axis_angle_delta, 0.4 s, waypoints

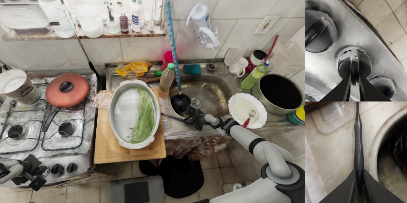R 429 -330 17, 29 58 -76, 90 -44 1, 11. L 267 412 14, 0 1 -100, -73 68 1, 11. Camera 160 -61 799, 46 -11 -88, -13 -99 6

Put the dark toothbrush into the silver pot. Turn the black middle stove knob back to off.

right position: 0.1 0.0 0.1; rotation: -0.66 0.26 0.70 0.5; gripper: 0.0
left position: 0.1 0.0 0.0; rotation: 0.00 0.01 -1.00 39.7; gripper: 0.0
